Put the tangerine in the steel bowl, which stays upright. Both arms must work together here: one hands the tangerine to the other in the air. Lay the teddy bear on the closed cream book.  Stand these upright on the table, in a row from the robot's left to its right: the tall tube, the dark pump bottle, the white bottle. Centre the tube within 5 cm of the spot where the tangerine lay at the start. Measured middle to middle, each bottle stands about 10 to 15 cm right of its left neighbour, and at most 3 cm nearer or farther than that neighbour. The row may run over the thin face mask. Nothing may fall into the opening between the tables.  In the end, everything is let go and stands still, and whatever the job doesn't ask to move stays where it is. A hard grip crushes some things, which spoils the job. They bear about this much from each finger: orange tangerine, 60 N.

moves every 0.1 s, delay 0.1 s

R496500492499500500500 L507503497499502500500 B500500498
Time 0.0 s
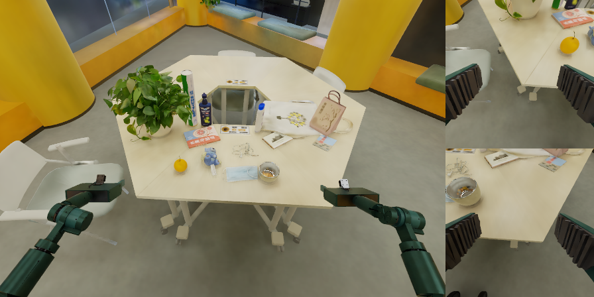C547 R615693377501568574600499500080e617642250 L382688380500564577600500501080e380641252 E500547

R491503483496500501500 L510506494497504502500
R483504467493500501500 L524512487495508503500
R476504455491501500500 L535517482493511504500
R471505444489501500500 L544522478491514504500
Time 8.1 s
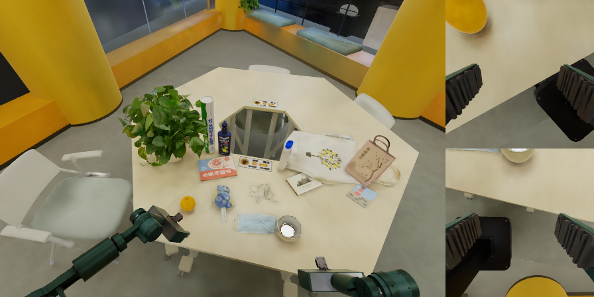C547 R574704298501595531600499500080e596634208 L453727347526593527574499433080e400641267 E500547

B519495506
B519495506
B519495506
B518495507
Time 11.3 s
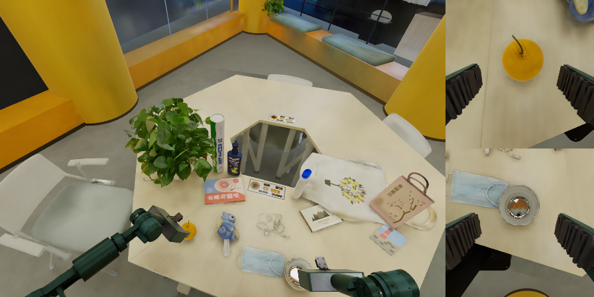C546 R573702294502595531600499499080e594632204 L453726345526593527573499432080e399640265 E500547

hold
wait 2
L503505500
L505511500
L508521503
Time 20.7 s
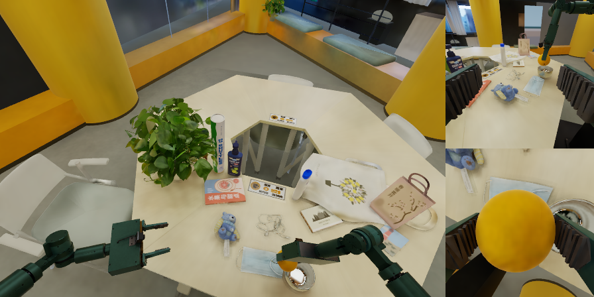C547 R563715311472595514596528500069e623641243 L455682321596510526526500403080e365637245 E500547

R536523486499499479490
R526522489499500484490
R513516495499500492490
R504511499
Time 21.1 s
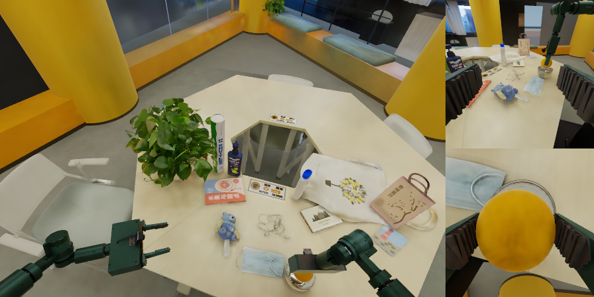C547 R576724305499599512600501500069e620641241 L455682321596510526526500403080e365637245 E500547

R501505500
hold
hold
hold
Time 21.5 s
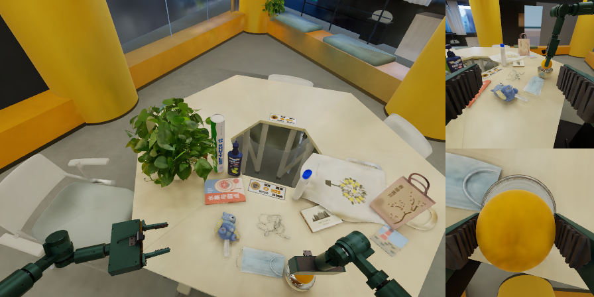C547 R577726305500599511600500500069e619641241 L455682321596510526526500403080e365637245 E500547

R500503501501500499490
R500506501
R500511501
R501515501
R501514501
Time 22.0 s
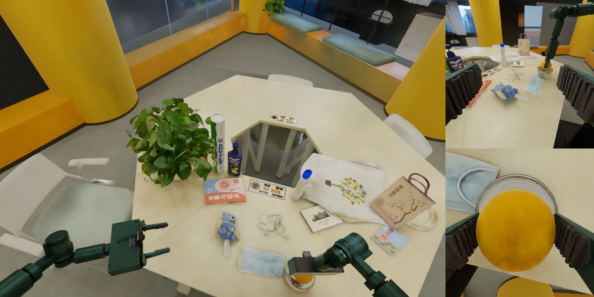C547 R577730305501599512600499500069e618641241 L455682321596510526526500403080e365637245 E500547

R500513501
R499510500
R500506500
R500503500500500499514
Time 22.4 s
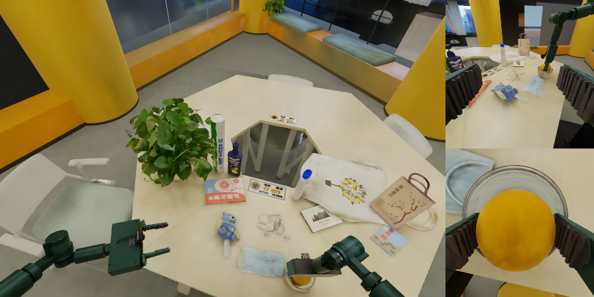C547 R577735305501599512600499500069e617642242 L455682321596510526526500403080e365637245 E500547

R500500501500500499508
hold
hold
hold
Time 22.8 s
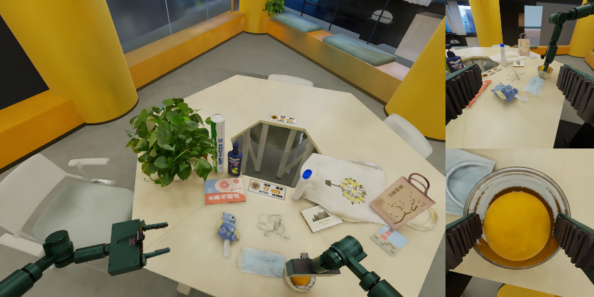C547 R577735306502599512600498500077e617642242 L455682321596510526526500403080e365637245 E500547

hold
R500494500
R500489499
R500478503501503502500
R500469507501505503500
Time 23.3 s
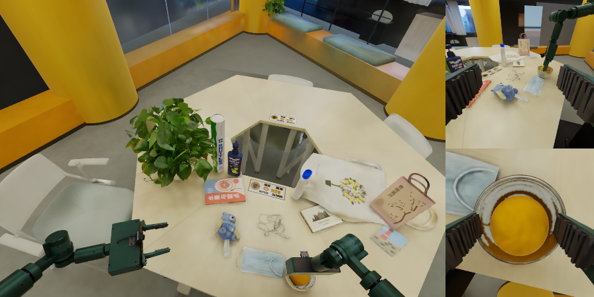C547 R576731306501599513600499500077e617642242 L455682321596510526526500403080e365637245 E500547

R500468520502511505500
R499469531503516507500
R498478542505521509500
R496487549506525510500
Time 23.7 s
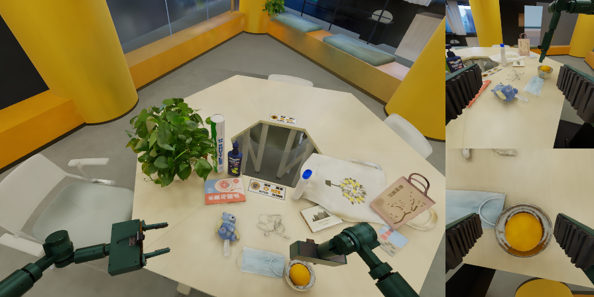C547 R577719316496598517598508481077e617642243 L455682321596510526526500403080e365637245 E500547

R494500545505524510500
R492508539505521509500
R493510526503515506500
R494510516502510504500
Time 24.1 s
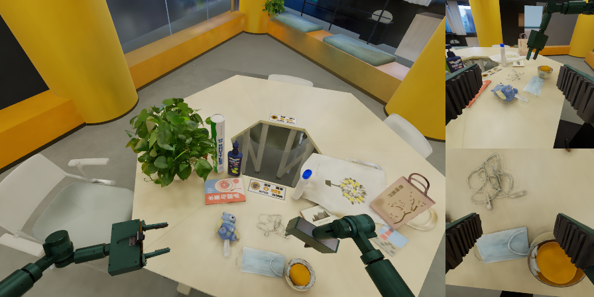C547 R574719333490596527585523452077e609643248 L455682321596510526526500403080e365637245 E500547

R497505508501505502500
R499501501
hold
hold
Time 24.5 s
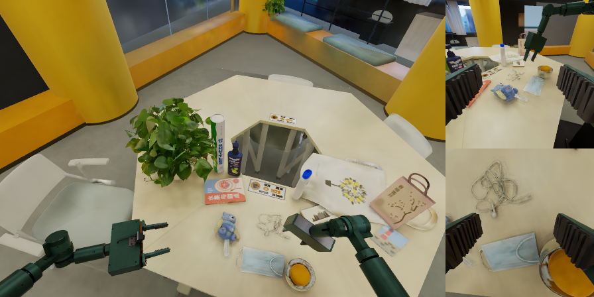C547 R573721336489595529581526447077e606643249 L455682320596510526526500403080e365637245 E500547

hold
hold
hold
B503505506
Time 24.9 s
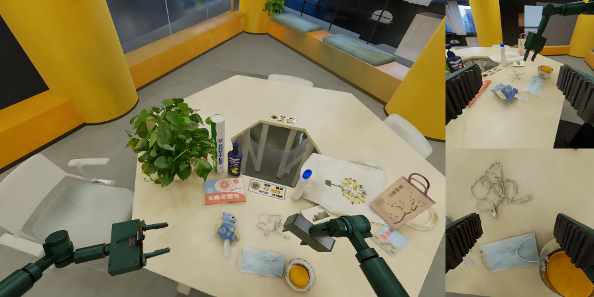C547 R573721336489595529581526447077e605643249 L455682320596510526526500403080e365637245 E500547

B504510511
B505514516
B506517519
B506517520
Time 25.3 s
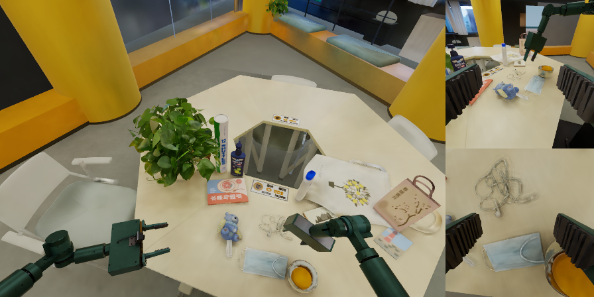C547 R572724335489595529581526447077e604645248 L453685319596510526527500404080e364640243 E500547

B506517521
B506517521
B506517521
B506517521
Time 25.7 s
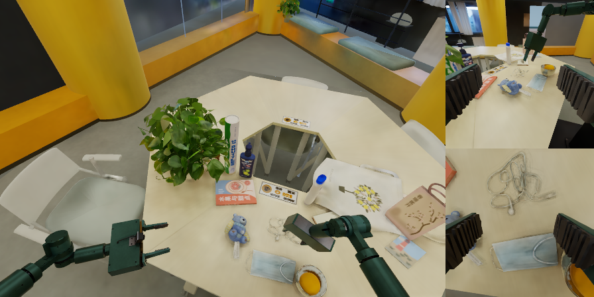C547 R571721337489595529581526447077e605642249 L453682320596510527527500404080e364637244 E500547

B506517520
B506517521
B506517521
B506517521
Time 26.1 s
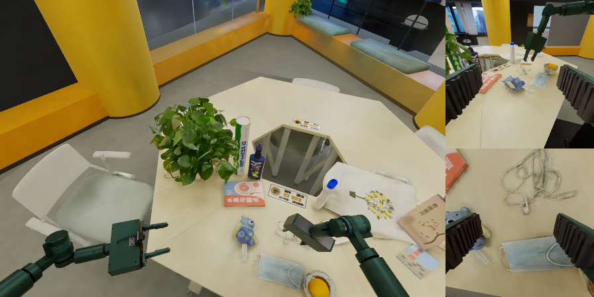C547 R572724334489595529581526447077e605645246 L453685317596510527527500404080e364640241 E500547

B506517521
B506517521
B505518521
B505518521
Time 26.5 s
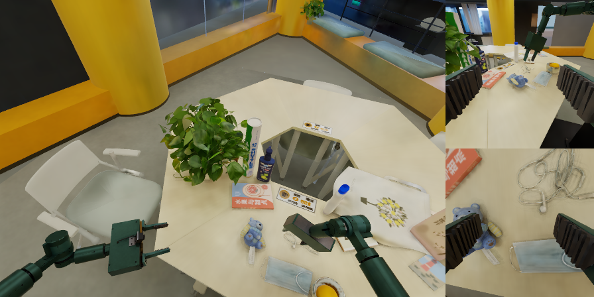C546 R568721339488595529582526448077e602642252 L450682321596510528528500404080e362637243 E500547

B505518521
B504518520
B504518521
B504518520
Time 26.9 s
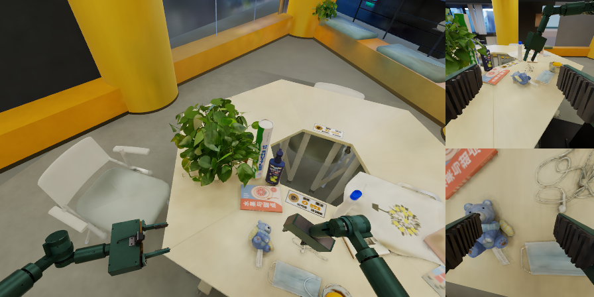C546 R571721337489595529581526447077e604642250 L453682321596510526526500404080e363637245 E500547

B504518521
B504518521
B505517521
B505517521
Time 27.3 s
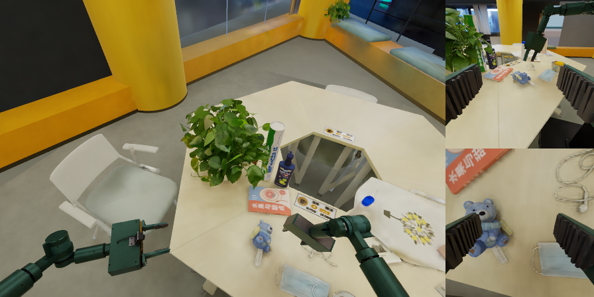C547 R568719332489595529580526446077e599640244 L449680317596510525525500403080e359635242 E500547

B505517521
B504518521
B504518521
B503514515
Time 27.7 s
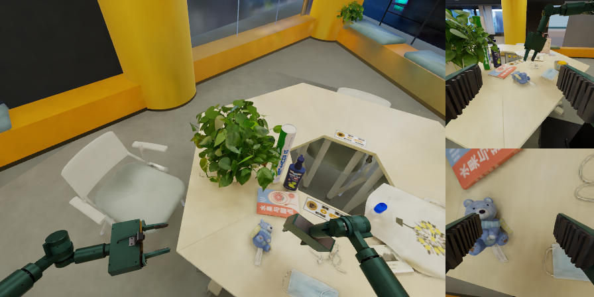C547 R571724339489595529581526447077e604646251 L453685323596510526526500404080e363640247 E500547

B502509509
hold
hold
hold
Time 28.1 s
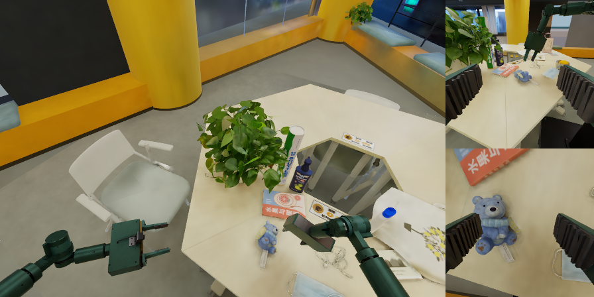C546 R572721337489595529580526446077e604643249 L453682322596510525526500403080e363637246 E500547

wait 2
R494499504
R487499509
R478498515500499500500
R471498519
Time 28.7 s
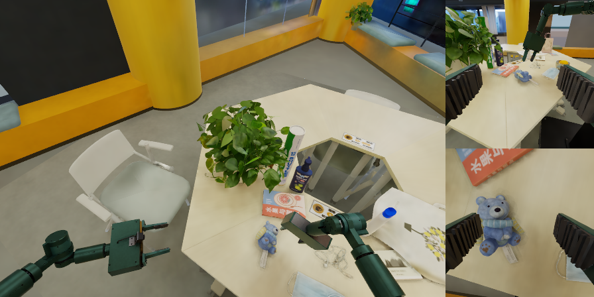C546 R569721339489595528580525446077e601642252 L453682322596510525525500403080e363637246 E500547

R475497516500499500500
R481498512
R491499506
R498499502
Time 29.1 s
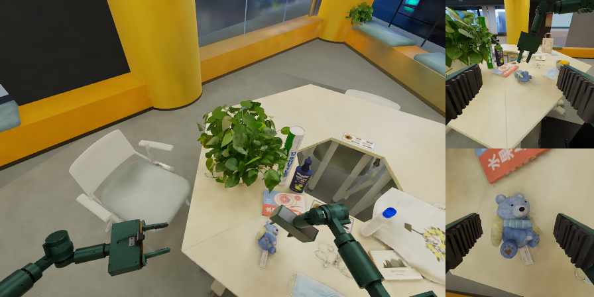C546 R560721345489595528581525447077e594641258 L453682322596510525525500403080e363637246 E500547

hold
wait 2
R498504502500498501500
R496509504
R495519507500498500500
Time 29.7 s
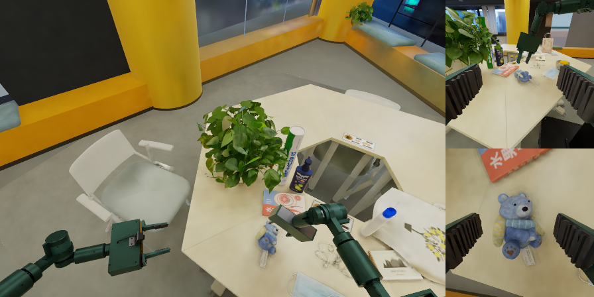C546 R559722345488595528581526448077e594641260 L453682322596510525525500403080e363637246 E500547

R492526510501497500500
R493530511
R494531511
R495527510
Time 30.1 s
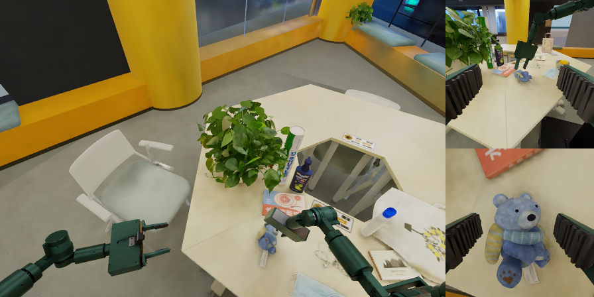C546 R556734349487595528583526450077e592639266 L453682322596510525525500403080e363637246 E500547

R496523509
R497515507
R498508504
R499503503
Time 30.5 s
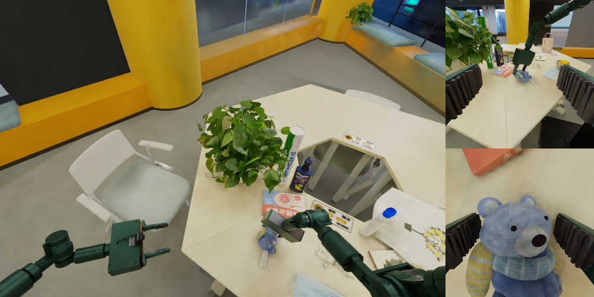C546 R555743352487595528583526450077e590637273 L453682322596510525525500403080e363637246 E500547

hold
hold
hold
hold
R501500500499499499460
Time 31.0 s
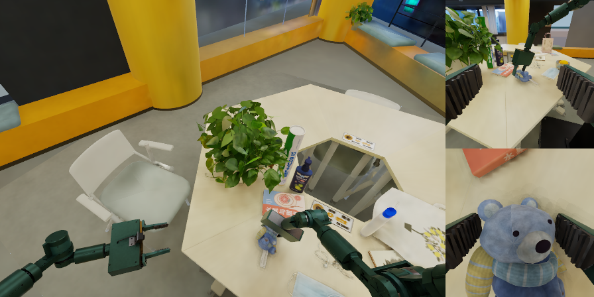C546 R555743352487595528583526450077e590637275 L453682322596510525525500403080e363637246 E500547

R501500499499499499460
R501500500500500500460
R501500500500500500460
R500492500499499499460
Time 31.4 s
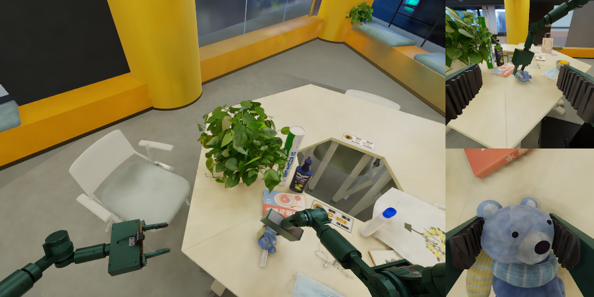C546 R555743353487595528583526451059e590637275 L453682322596510525525500403080e363637246 E500547

R500485499499499500460
R500475499
R501469498
R501474499
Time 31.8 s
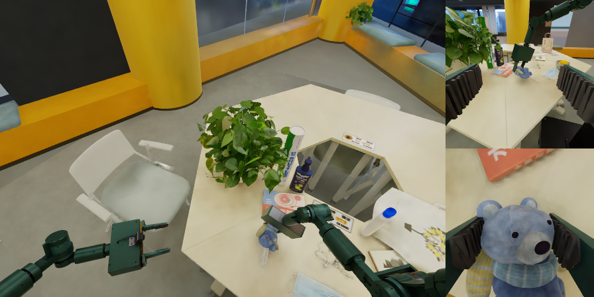C546 R554734353487595528583526451059e591638272 L453682322596510525525500403080e363637246 E500547

R501481500
R501490499
R500497500
hold
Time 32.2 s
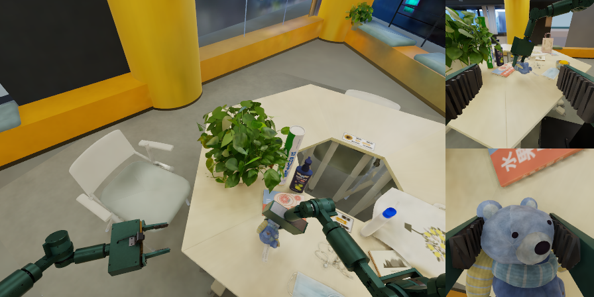C546 R554727353486595528583526451059e591639269 L453682322596510525525500403080e363637246 E500547

hold
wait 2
R509500497500502499490
R518500495500505499490
R535500490500509500490
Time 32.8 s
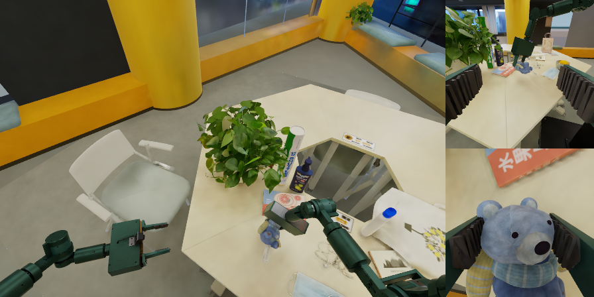C546 R556727352488595528582526449059e593639267 L453682322596510525525500403080e363637246 E500547

R549500487500512500490
R561501482500514499490
R565500481500515500490
R567501480499515500490
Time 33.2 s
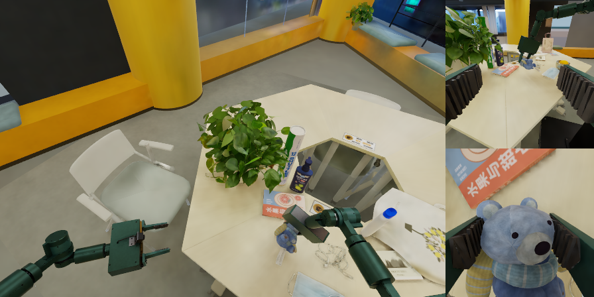C546 R578727347493595531572526435059e601642257 L453682322596510525525500403080e363637246 E500547

R567500481500515499490
R566499481500516499490e518501474
R566500480500516500490e516499477
R565500480500516500490
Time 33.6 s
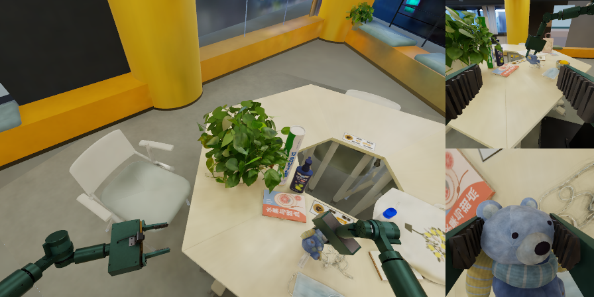C546 R606727339501595531555526420059e611643246 L453682322596510525525500403080e363637246 E500547

R566500480500516500490
R566499481500515500490
R566499480500515500490
R566499481500516500490
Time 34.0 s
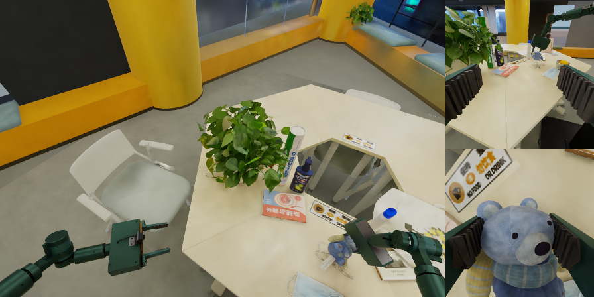C546 R630727331507595530538526411059e619642239 L453682322596510525525500403080e363637246 E500547

R566499481500516500490e515497495
R566498483500516499490e515497499
R566499483500516500490
R565499484500515500490
